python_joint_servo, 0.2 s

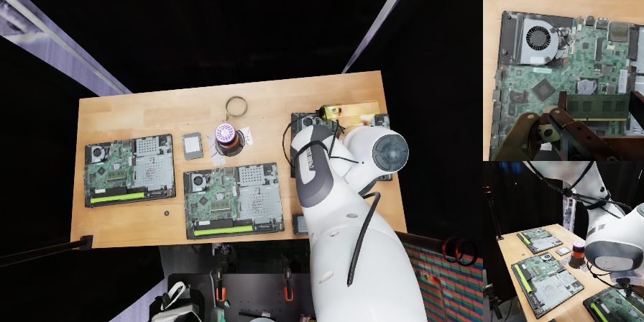R joints -8 30 -5 -115 31 164 129, 658 -158 99, 34 2 -94, 18 -98 4, 66. Camera 424 58 861, 16 10 -98, 13 -99 -8
arm.servo_j([-0.135, 0.521, -0.085, -2.015, 0.532, 2.856, 2.255])
arm.gripper.move(0.066)

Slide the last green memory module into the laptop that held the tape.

arm.servo_j([-0.145, 0.611, -0.061, -1.943, 0.598, 2.886, 2.298])
arm.gripper.move(0.050)
